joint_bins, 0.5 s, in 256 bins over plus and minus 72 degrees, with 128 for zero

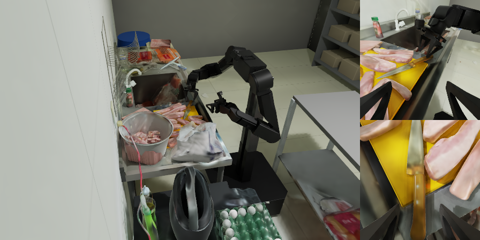R joints -12 47 22 -113 -55 30 69, 336 -194 245, 25 49 -84, 89 -45 0, 58. L joints -14 -15 -12 133 32 -36 -45, 239 23 334, 48 -85 -23, -87 -50 1, 79. Camera 767 1511 1325, -17 -79 -59, -98 20 0

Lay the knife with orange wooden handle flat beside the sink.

132 127 129 134 135 133 120 146 128 128 128 128 128 128 128 204
